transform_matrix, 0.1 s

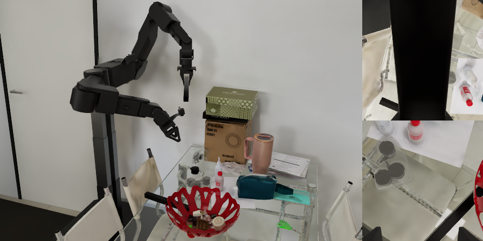R 455 -273 329, 48 31 -82, 57 -82 2, 54. L 373 111 491, 0 -1 -100, 95 31 0, 25. Camera 975 -1678 961, -31 89 -34, 94 33 0
right matrix: 0.669 0.571 0.476 0.455 0.480 -0.821 0.310 -0.273 0.568 0.021 -0.823 0.329; gripper: 0.054
left matrix: -0.309 0.951 0.001 0.373 0.951 0.309 -0.007 0.111 -0.007 -0.001 -1.000 0.491; gripper: 0.025

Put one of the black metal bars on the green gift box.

right matrix: 0.767 0.391 0.509 0.426 0.327 -0.921 0.214 -0.285 0.552 0.002 -0.834 0.252; gripper: 0.056
left matrix: -0.309 0.951 0.001 0.372 0.951 0.309 -0.007 0.111 -0.007 -0.001 -1.000 0.490; gripper: 0.000
